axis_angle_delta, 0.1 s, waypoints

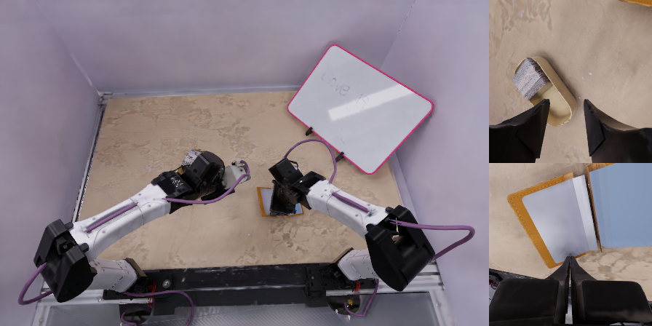R 201 -116 52, 21 25 -95, -17 -94 -29, 0. L 273 73 134, 50 -32 -81, -85 -36 -38, 50. Camera -86 -27 938, 47 0 -88, -4 -100 -2

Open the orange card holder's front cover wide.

right position: 2.7 1.4 -2.3; rotation: -0.47 -0.27 -0.84 16.2
left position: 1.2 1.0 0.7; rotation: 0.29 -0.41 -0.87 16.2; gripper: 5.0
